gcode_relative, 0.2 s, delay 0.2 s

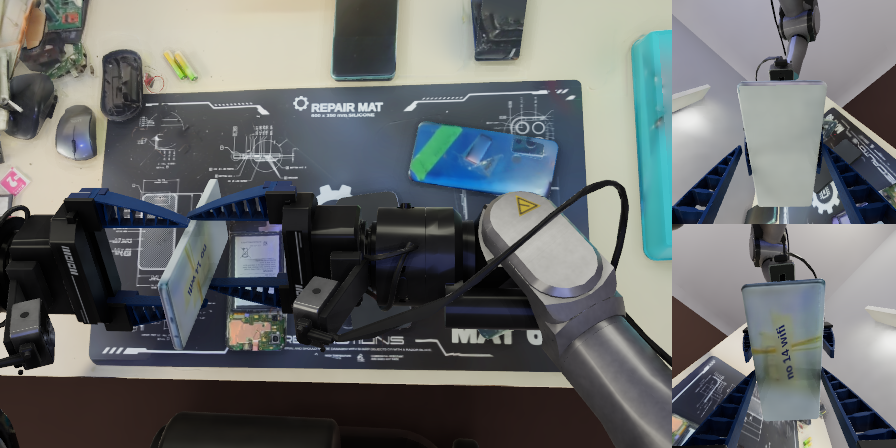R 250 0 210, -2 100 -1, 71 2 70, 72. L 234 16 229, 1 -100 1, -71 -1 -71, 86. Camera 157 -198 852, 18 12 -98, 4 -99 -12

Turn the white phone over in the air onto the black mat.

T1 G91 G1 X7.1 Y-2.5 Z-5.4 A-3.4 B1.0 C-1.7 S31.0
T2 G91 G1 X0.2 Y34.5 Z0.4 A0.7 B2.4 C3.4 S87.6
